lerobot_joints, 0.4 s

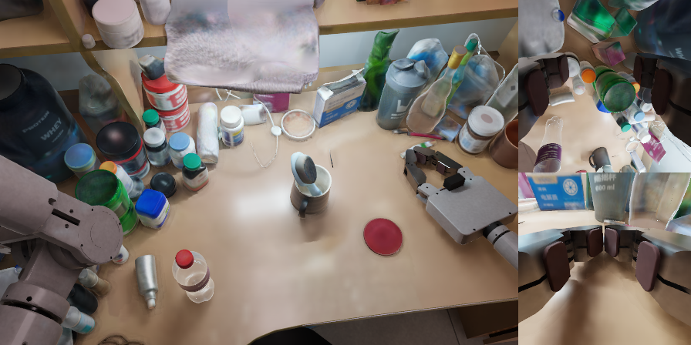R joints -21 68 69 92 -34 -106 11, 579 -433 21, 92 25 -31, 25 -97 -4, 15. L joints 12 108 63 101 -121 143 -40, 441 436 249, 28 0 -96, 96 -2 28, 102. Camera 71 50 991, 46 -7 -88, -15 -99 0
{"right_j1.pos": -20.7, "right_j2.pos": 67.9, "right_j3.pos": 69.1, "right_j4.pos": 92.2, "right_j5.pos": -34.5, "right_j6.pos": -105.8, "right_j7.pos": 10.9, "right_grip.pos": 15, "left_j1.pos": 11.8, "left_j2.pos": 107.7, "left_j3.pos": 63.4, "left_j4.pos": 100.9, "left_j5.pos": -120.9, "left_j6.pos": 142.8, "left_j7.pos": -39.6, "left_grip.pos": 100}

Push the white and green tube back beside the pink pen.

{"right_j1.pos": -19.9, "right_j2.pos": 69.0, "right_j3.pos": 70.1, "right_j4.pos": 90.9, "right_j5.pos": -33.5, "right_j6.pos": -103.5, "right_j7.pos": 11.0, "right_grip.pos": 15, "left_j1.pos": 11.8, "left_j2.pos": 107.7, "left_j3.pos": 63.4, "left_j4.pos": 100.9, "left_j5.pos": -120.9, "left_j6.pos": 142.8, "left_j7.pos": -39.6, "left_grip.pos": 100}
